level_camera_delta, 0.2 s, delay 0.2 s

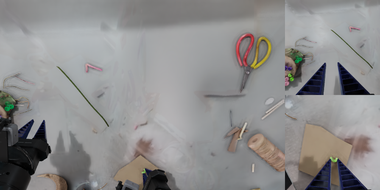R 27 736 -339, -29 95 12, 36 0 93, 17. L -270 621 -141, 4 82 57, 100 0 -7, 29. Camera 762, 2 99 -11, 100 -2 0

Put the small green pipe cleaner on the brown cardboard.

R500487500500500500513 L528527537494502501493
